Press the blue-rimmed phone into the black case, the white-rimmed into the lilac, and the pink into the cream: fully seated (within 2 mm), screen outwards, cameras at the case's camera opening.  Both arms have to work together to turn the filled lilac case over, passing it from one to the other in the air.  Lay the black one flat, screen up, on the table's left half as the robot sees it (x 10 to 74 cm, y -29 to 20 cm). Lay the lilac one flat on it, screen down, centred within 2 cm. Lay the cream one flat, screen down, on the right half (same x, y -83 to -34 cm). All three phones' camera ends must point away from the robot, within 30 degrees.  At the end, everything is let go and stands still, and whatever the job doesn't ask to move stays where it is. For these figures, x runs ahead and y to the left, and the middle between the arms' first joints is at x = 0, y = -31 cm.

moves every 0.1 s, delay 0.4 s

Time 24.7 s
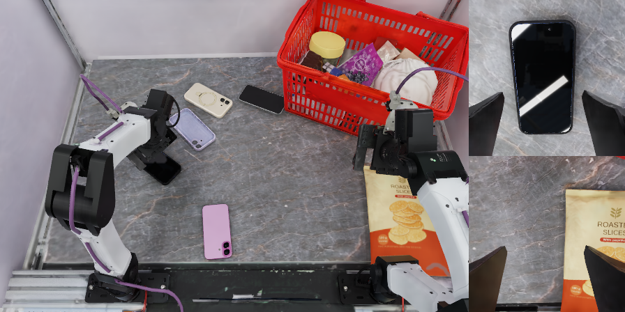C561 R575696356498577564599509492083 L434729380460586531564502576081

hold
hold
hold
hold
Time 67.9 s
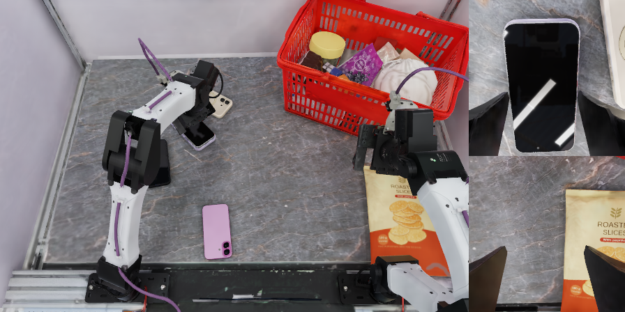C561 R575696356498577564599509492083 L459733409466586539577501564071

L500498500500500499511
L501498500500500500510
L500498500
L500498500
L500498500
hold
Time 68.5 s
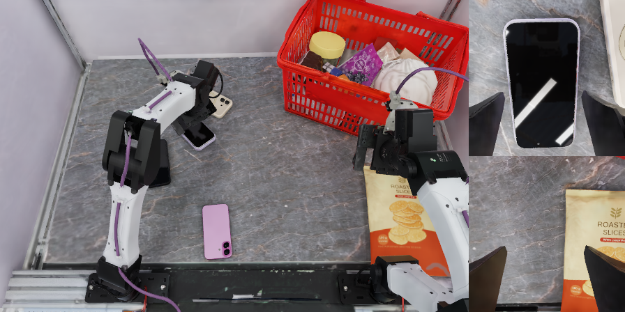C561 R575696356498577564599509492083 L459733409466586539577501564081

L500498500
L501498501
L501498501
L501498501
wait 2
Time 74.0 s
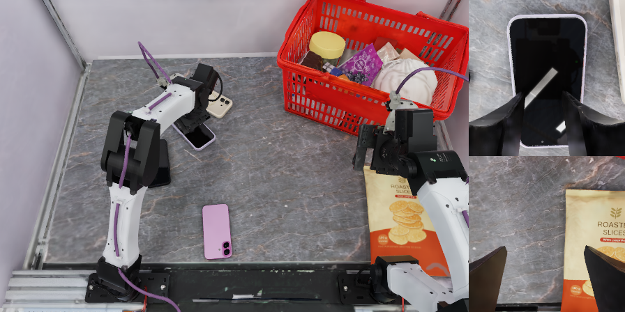C561 R575696356498577564599509492083 L459735408466586539577502564038

L502517490
L502519489497500499500
L502522488496500499500
L502524486495500498500
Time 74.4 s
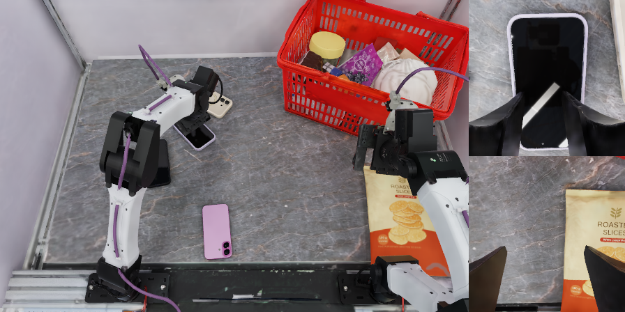C561 R575696356498577564599509492083 L459735407466584541577500564038

L502527485495500498500
L502529484494500498500
L502529484493500498500
L502531483492500498500
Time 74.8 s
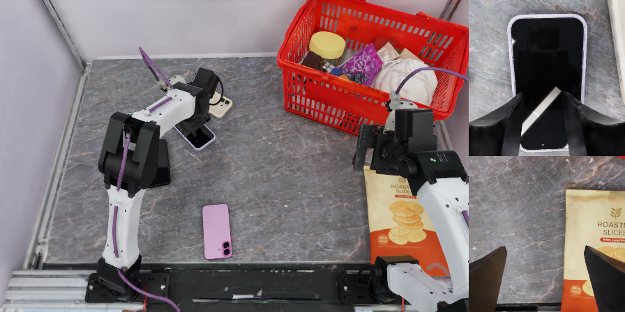C561 R575696356498577564599509492083 L459735407465583543577499564038

L503533482492500498500
L503535481492500498500
L500500500500500500500
hold
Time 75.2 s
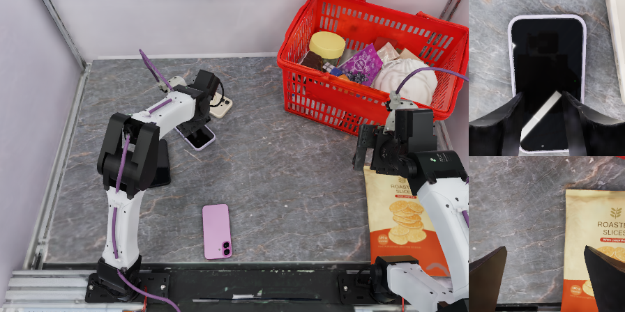C561 R575696356498577564599509492083 L459735407464582545577498564038

L501500499
L503501499
L503501499
L502501499
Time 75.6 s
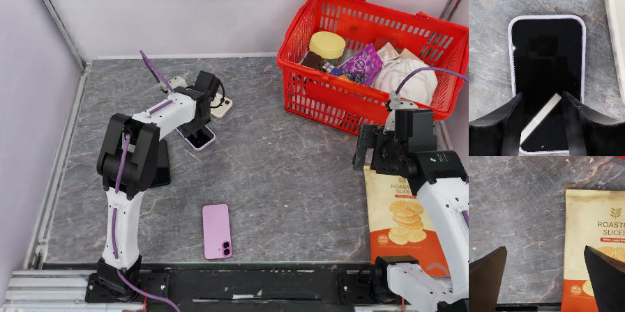C561 R575696356498577564599509492083 L459735407464581547577497564038

L502501499
L502501499
L502501499
L502501499
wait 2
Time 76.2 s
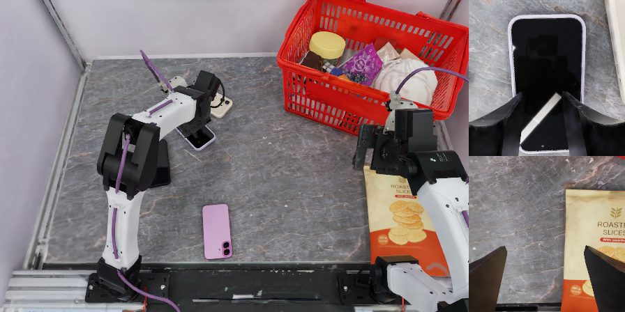C561 R575696356498577564599509492083 L459735407464581546577498564038

hold
R477505511501495500500 L500492500
R453511523502490500500 L500484500
R433516534502486499500 L500475500
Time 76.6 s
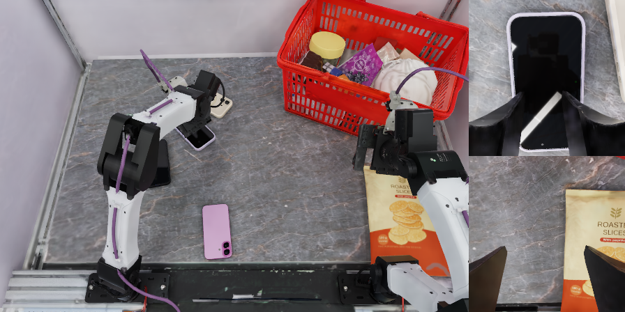C561 R575696356498577564599509492083 L459735407465582545577498564038

R426517541504486500500 L499467502
R430512545506489500500 L497454501
R430504549510490501500 L494443499503500501500
R427499552511489502500 L478440483500504500500
R426500552511489502500 L462438467498507498500
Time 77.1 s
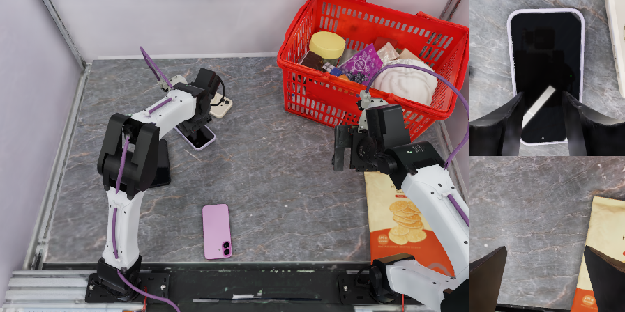C561 R558704361488580559599508509083 L460732407465583543577499563038

R425503550510488502500 L445440452497512497536
R425504549509488502500 L434446447496514498536
R424504547509487502500 L434456446497517498535
R423504546509485501500 L439464446497520499511
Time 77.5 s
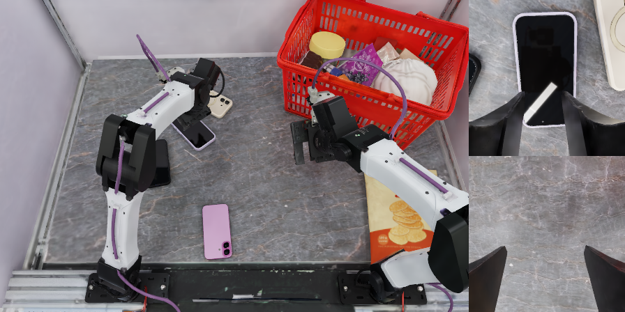C561 R536709373480579558597507525083 L458722404468585542579500562038

R423505544508484501500 L444470446498523500507
R423507541508483500500 L446470449501524500500
R425508538507483500500 L456473458502522501500
R427509534506483500500 L465477467503519502500
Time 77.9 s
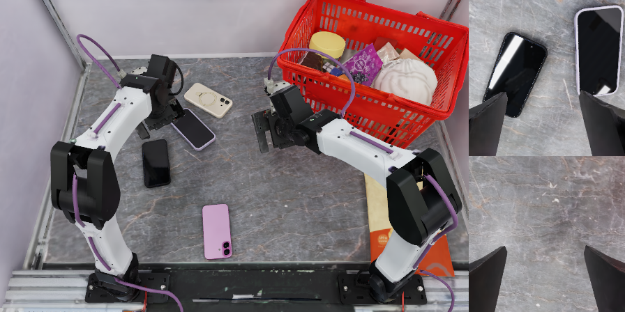C561 R514715386472577558593506537083 L438708387476588540584498555081

R429509532505483499500 L482486481502515502500
R432511529503484498500 L492495489501512502500
R445512520502486497500 L497498495501508502500
R457514512500487495500 L497498497502505502500
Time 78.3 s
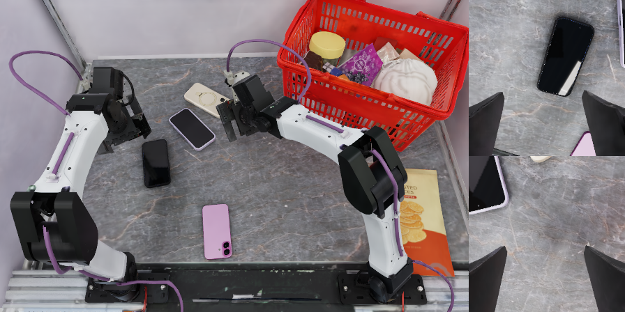C561 R491719400463573558587504550083 L422700373484589543591496542081

R471519501498491494500 L496496498502503502500
R476520497498494495500 L495496499503502502500
R485524489497496495500 L495496499503501502500
R490524485497497496500 L496495500503500502500
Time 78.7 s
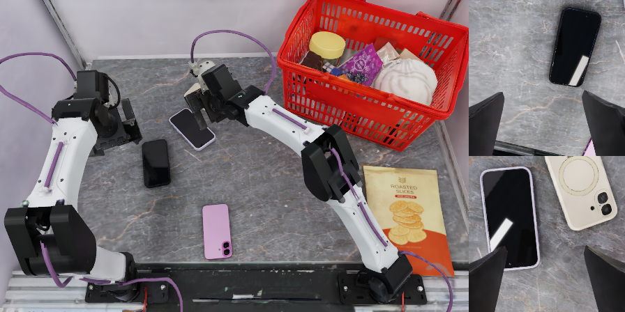C561 R472721411455569557580502560083 L421700371488589543594496534081

R494519485498497496500 L498495503503500501500
R494514489499498498500 L499497504
R494503494 L499499504
R492494499503499502500 L499499503
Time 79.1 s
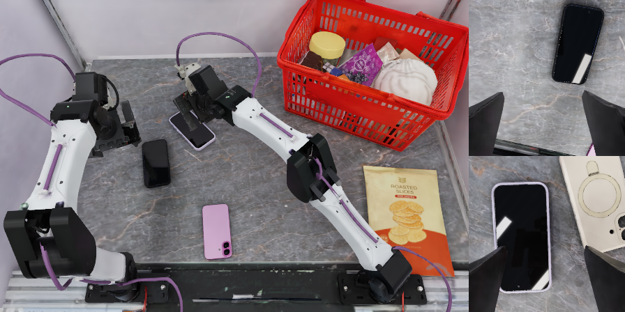C561 R465727411454571554577501564083 L420699370488589543595497533081

R493493499503499502500 L500500502
R494493499
R494492498
R494490498
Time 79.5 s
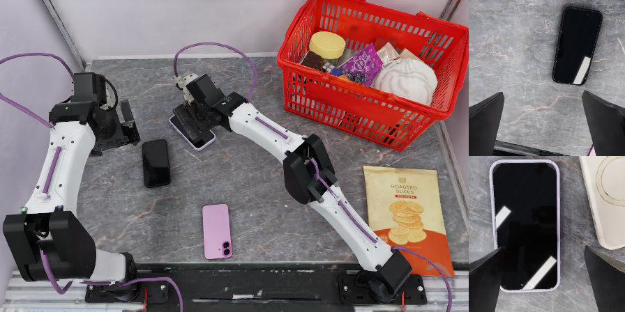C561 R466732409456574551577501564083 L420699370488588545595497532081

R494490499
R496490499
R498488501
R500488503
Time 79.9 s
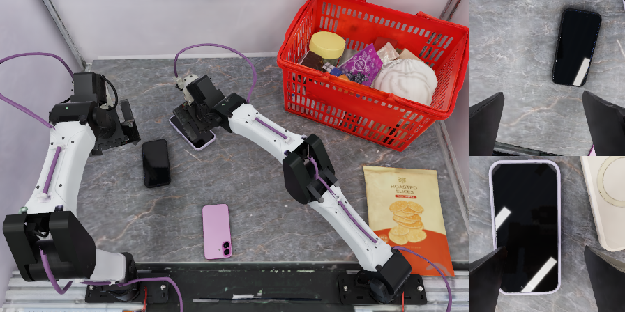C561 R465733409456573552576501565083 L420699371488588546595497532081

R501489503
R501490503
R501492502
R502496502
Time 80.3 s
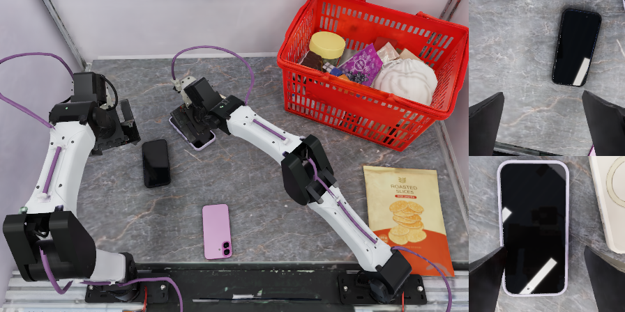C561 R464733408455573551576501565083 L420699371488588546595497532081

R502500501
R501502501
R501503500
R501503500
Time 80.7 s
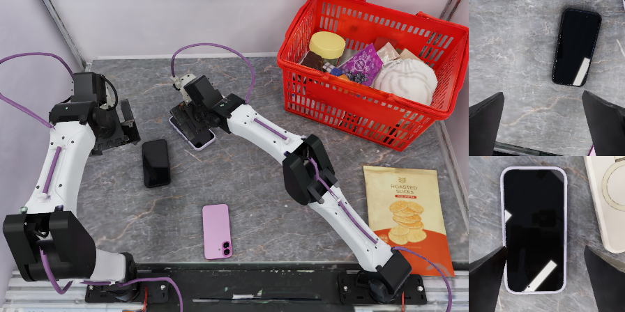C561 R464730408454572552576501565083 L420699371488588546595497532081

R501503500
R500503499
R500503499
R500503499
R500502500
R501503500
R501502500
R498504497
R495506495
R494508494
R493510494
R492513493
R492514494
R494515495
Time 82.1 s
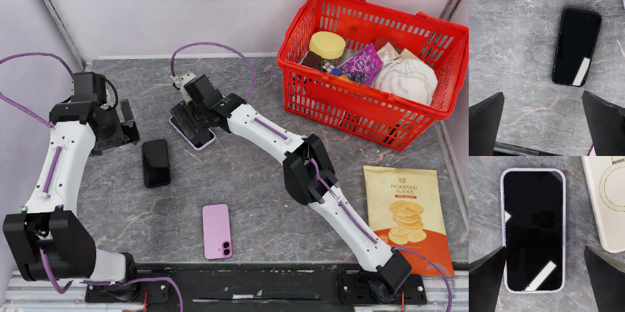C561 R464730408454572553576500565083 L420699371488588545595497532081

R495515497
R497516498
R497516498
R497517498
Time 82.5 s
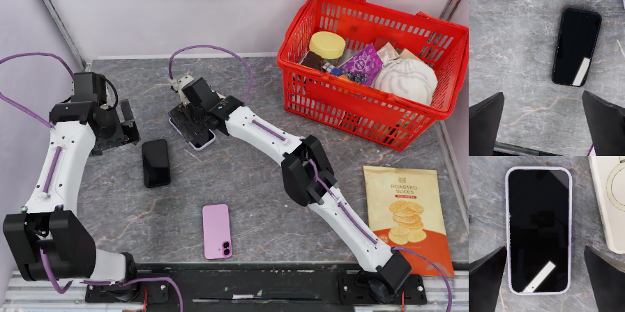C561 R462731407454571553575500566083 L420699371488588545595497532081

R497517498
R497515498
R497515498
R498515497
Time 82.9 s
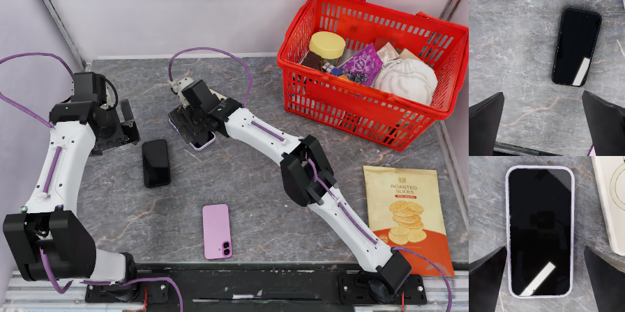C561 R462733407454571553575499566083 L420699371488588545595497532081

R498513497
R498513497
R498513497
R498513497
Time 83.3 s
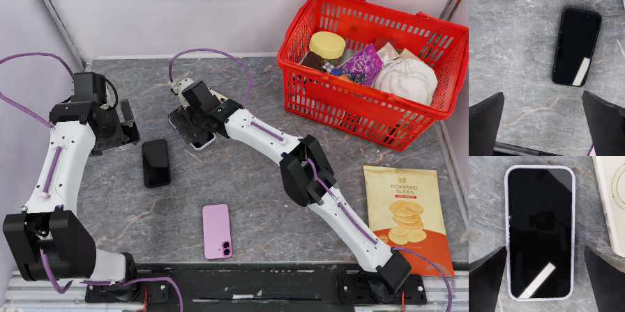C561 R462733407454571553575500566083 L420699371488588545595497532081

R498512497
R499512497
R501512498
R502511499
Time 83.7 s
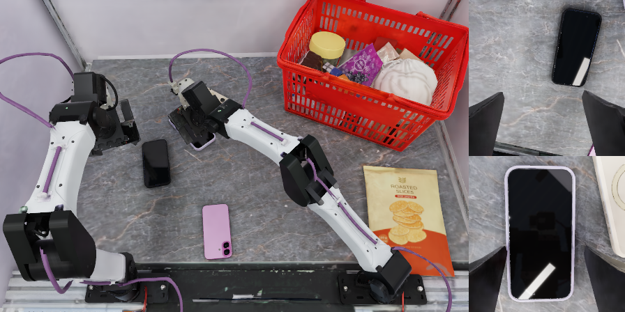C561 R462733407454571554575500566083 L420699371488588545595497532081

R502507500
R501503501
hold
R500496501
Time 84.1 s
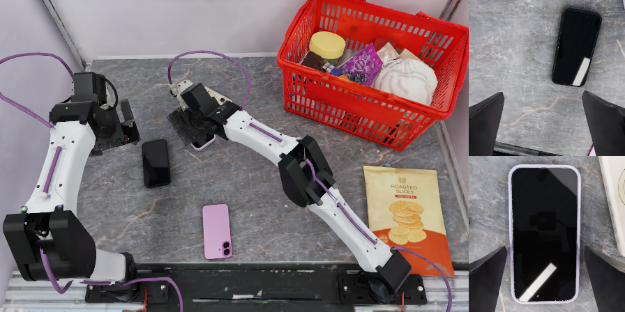C561 R461736406454571553576500565083 L420699371488588545595497532081

R500495501
R500495501
R500495501
R500496501
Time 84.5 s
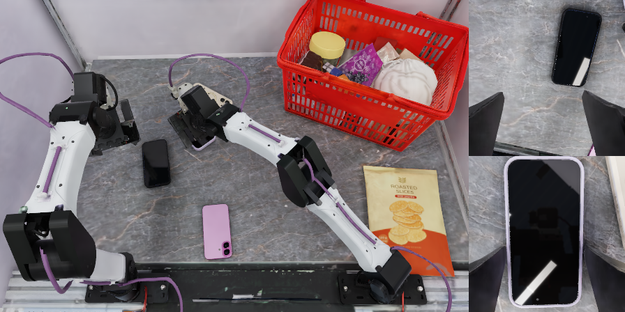C561 R461737406455572552576500565083 L420699371487588545595497532081

R500496501
R500496501
R500496501
R500496501
R500496501
R500496501
R499496500500500500475
R500497500500500500475
R500498500500500500481
R500500501500500500484
R499499501500500500484
R499499501500500500484
hold
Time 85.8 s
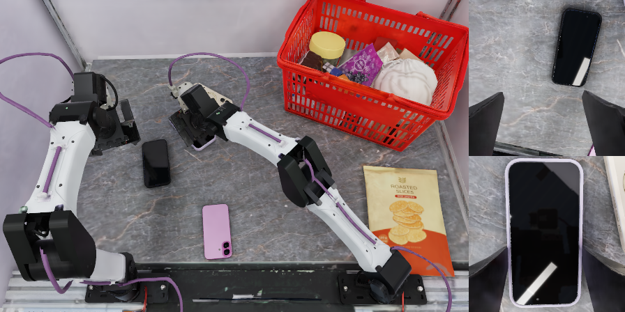C561 R461737406455572552576500565075 L420699371487588545595497532081

hold
hold
hold
R499491501
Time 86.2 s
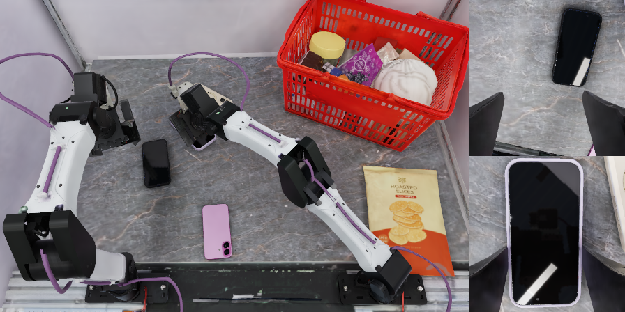C561 R461737406455573552576500565075 L420699371487588545595497532081

R499483501
R499475500
R500470500
R506465495
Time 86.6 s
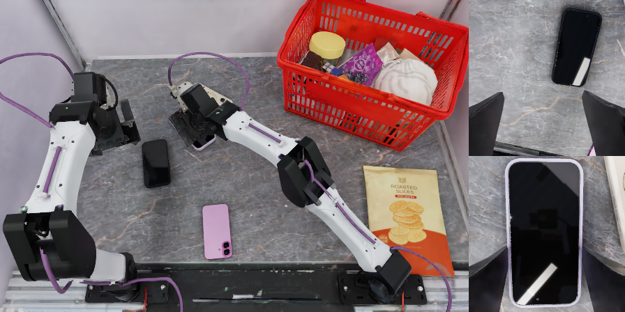C561 R461737406455573552576500565075 L420699371487588545595497532081

R511463490
R518461483497501499490
R521446479496501500490
R524423474489505508490
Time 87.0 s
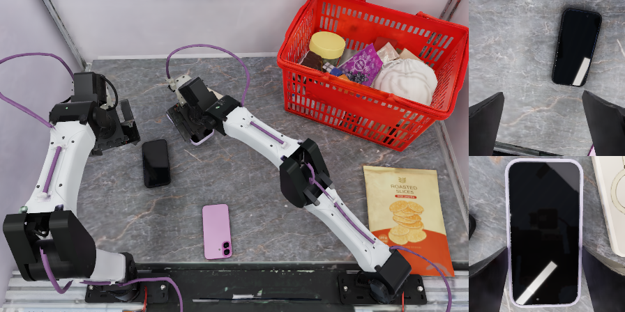C561 R460727408453570554576500565075 L420699371487588545595497532081

R524405472482510517490
R527409466471515523490 L515496491512509494500
R533419463462518526490 L531492481524518488500
R537432460455521525490 L546489474534526483500
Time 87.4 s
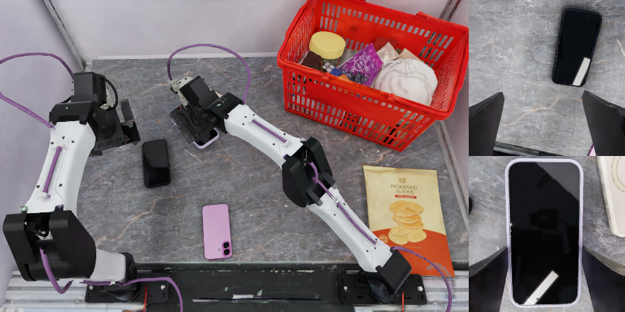C561 R465726402459577548577501564075 L420699371487588545595497532081

R536441454451521524490 L555479477542533480500
R531444449448522523490 L559474489546537480500
R527441445447521523490 L561478494545539482500
R525439443447521522490 L563478496545542484500
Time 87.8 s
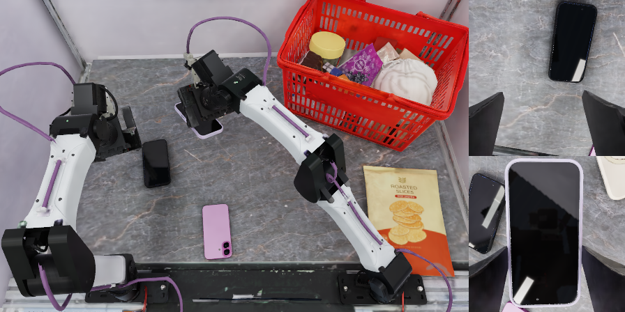C561 R473706396450579535583532546075 L425701363497583555596487524081

R525439444446522521490 L564474496546543486500
R526441446445522520490 L566471497548544489500
R526440447444522520490 L567467496550545491500
R525440448444522519490 L569464496552546494500
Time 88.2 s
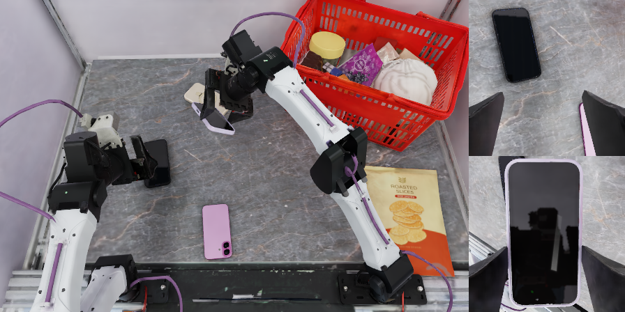C561 R482696388441580513581559505075 L440697357530553579593467486081

R525439449443521519490 L567461496553545496500
R524437450443521519490 L568462498554543498500
R524437450442521519490 L571464497557543499500
R521442456448517517490 L563467495552536499500
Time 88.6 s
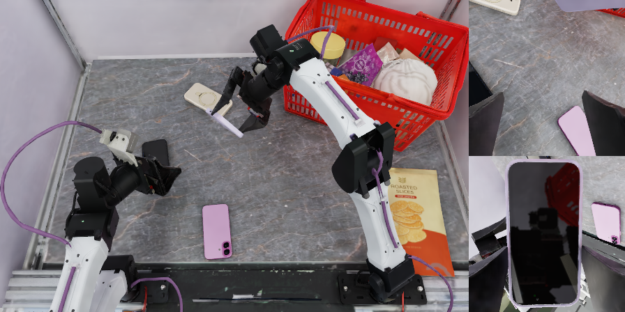C561 R491686378432573493568560457075 L457696356564520575576470443081

R517447463455514516490 L554469494547529499500
R510457474469508514490 L544470493540522498500
R506469479477504511490 L533467495534514498500
R503476484485501509490 L524465499528508497500
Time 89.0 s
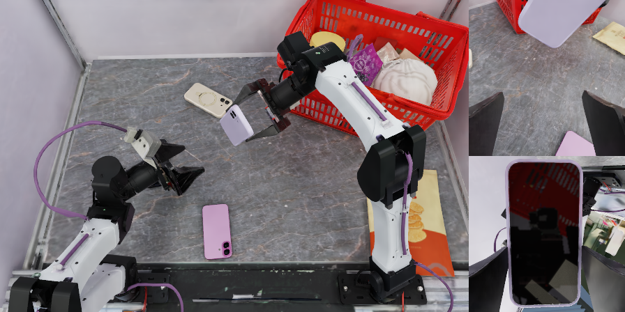C561 R498676367422559480548536420075 L474693360585499553553487416081

R503480485488500509490 L521475502520504498500
R504481485490499508490 L518488503512502499500
R504481485491499508490 L515493504508500499500
R504480486493499508490 L507493504507498499500
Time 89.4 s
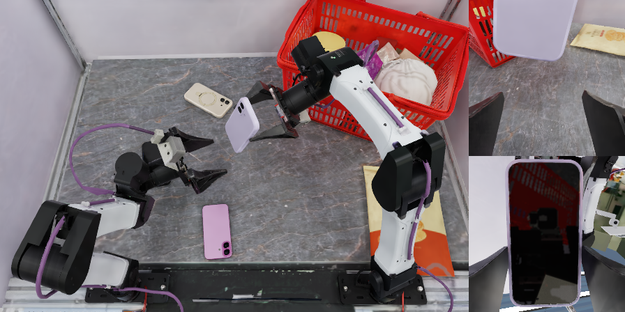C561 R500670365417551477539523411075 L486689360593487535536509407081

R503481488495499507490 L502493504506498499500
R502486492496499506490 L499493503506498499500
R500493496497499504490 L499493501505499499500
R499500499497499502490 L499493501505499499500
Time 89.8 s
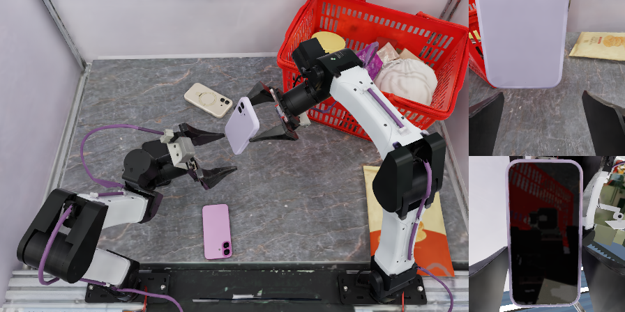C561 R500668363416548476538520410075 L492688360594485530532514406081

R499503501 L499494501505499499500
R499504502 L499495501505499499500
R499505502 L500496500504500500500
R499505503 L500498500
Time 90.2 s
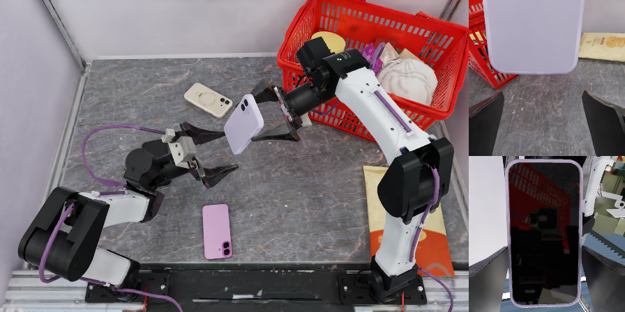C561 R501664361413542474537520409075 L492688360594484531533515407081

R499505503
R499505503
R499505503
R499504503
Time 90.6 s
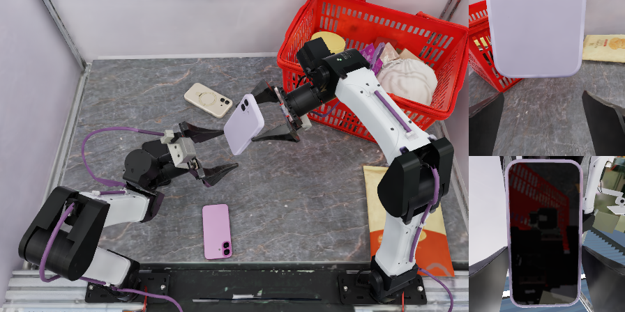C561 R501663360413542473537520409075 L492686361593482531534519408081

R499504502
R500502501
hold
hold
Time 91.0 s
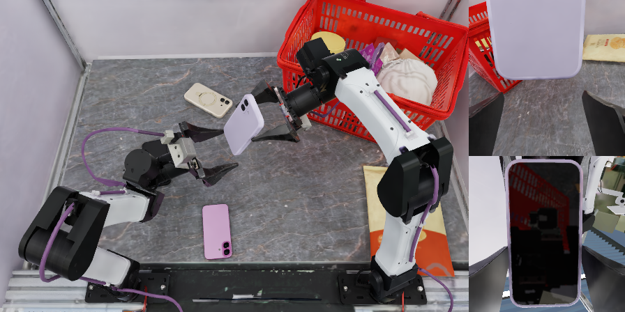C561 R501664361413542473537519409075 L492686361593482531534519408081

hold
L501497499
L501493499
L501490500499500501500
L500487500
L502487499
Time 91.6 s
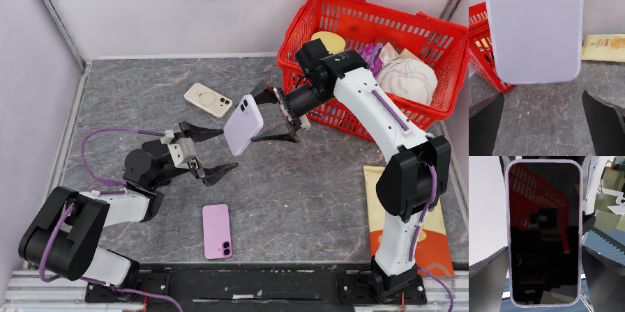C561 R501665361413542473537518409075 L492686361593482531534519408081

L504488499
L507487499497499501500
L507485500497498501500
L507483501497497501500
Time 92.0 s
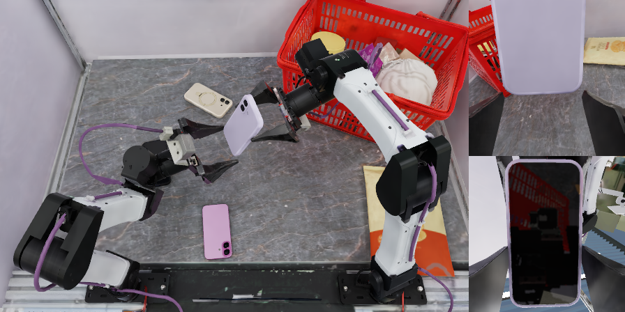C561 R501665361413542473537518409075 L492681361593482531534520408081

L506483502497497501500
L507484502497498501500
L507485502497498501500
L506489502497498501500
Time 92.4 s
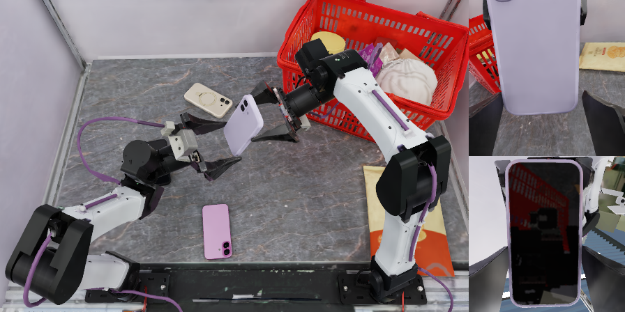C561 R501665361413542473537518409075 L495676360594482530533520408081

L504491502498497501500
L502496502498497501500
L500499503
L499500502
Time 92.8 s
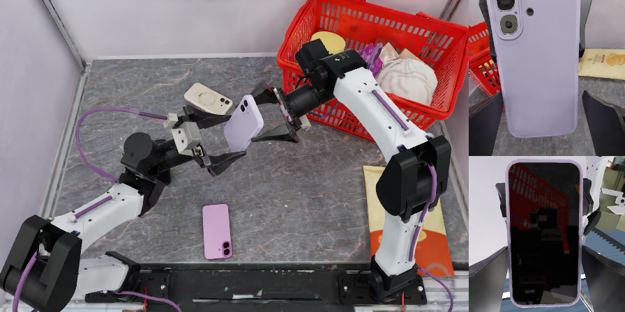C561 R501665361414542473538518409075 L497669360594482529533520408081

L499500502
L499499502
L499498502
L499498502
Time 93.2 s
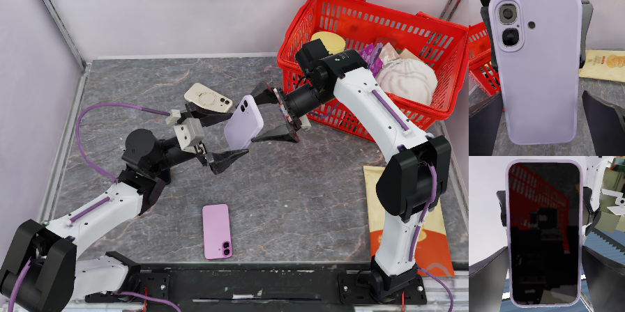C561 R501665361414543473538518409075 L498669360594484531533519408081

L499498502
L500498501
hold
hold
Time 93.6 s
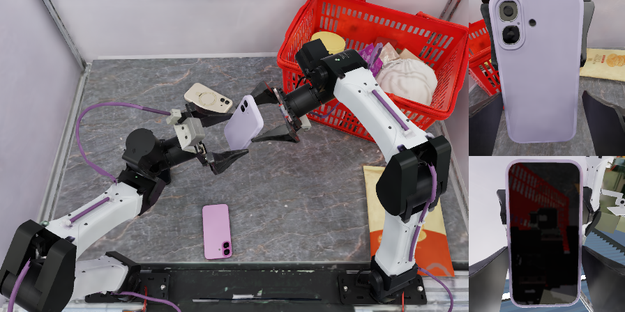C561 R501665361414543473537518409075 L498669360594484532534518408081

hold
hold
hold
L500500500500501500476
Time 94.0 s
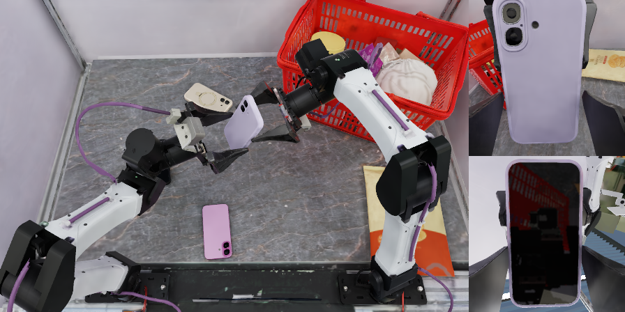C561 R501665361414543473537518409075 L498668360593484532535519408081

L500500500500501500476
L500500500500501500482
L501500499500501500483
L501500498500501500483
L501500498500501500483
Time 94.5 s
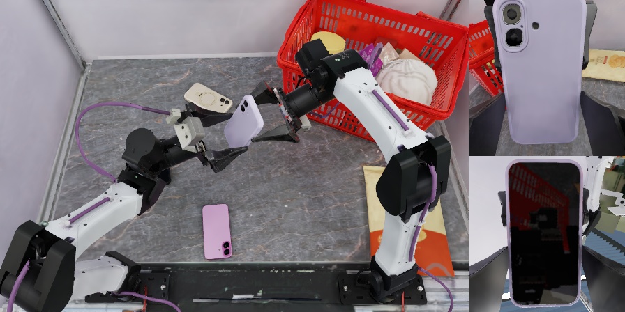C561 R501665361414543473538518409075 L498668360593484532535519408075

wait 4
R500499500500500500514
R500499500500500500508
R500499500500500500507
hold
R500503501 L500497500
R499505501 L499496500
